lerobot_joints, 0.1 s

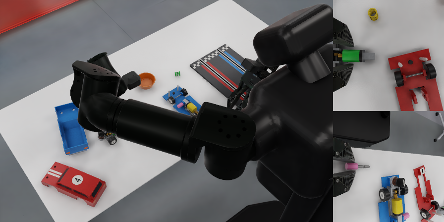R joints -68 -66 111 -100 -35 -4 31, 327 -159 13, 0 68 -74, 100 1 0, 15. L joints -96 33 -129 -80 42 31 -41, 508 234 28, 1 -7 -100, -100 -2 -1, 34. Camera -280 566 1170, 51 -36 -78, -59 -81 -1
{"right_j1.pos": -67.7, "right_j2.pos": -66.0, "right_j3.pos": 111.3, "right_j4.pos": -100.4, "right_j5.pos": -34.6, "right_j6.pos": -3.6, "right_j7.pos": 31.0, "right_grip.pos": 16, "left_j1.pos": -96.1, "left_j2.pos": 33.3, "left_j3.pos": -129.4, "left_j4.pos": -79.6, "left_j5.pos": 41.8, "left_j6.pos": 30.9, "left_j7.pos": -41.3, "left_grip.pos": 35}

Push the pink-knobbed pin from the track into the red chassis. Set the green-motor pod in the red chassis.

{"right_j1.pos": -67.6, "right_j2.pos": -66.0, "right_j3.pos": 111.3, "right_j4.pos": -100.4, "right_j5.pos": -34.7, "right_j6.pos": -3.6, "right_j7.pos": 31.0, "right_grip.pos": 0, "left_j1.pos": -95.9, "left_j2.pos": 33.3, "left_j3.pos": -129.2, "left_j4.pos": -79.6, "left_j5.pos": 41.9, "left_j6.pos": 30.8, "left_j7.pos": -41.3, "left_grip.pos": 13}
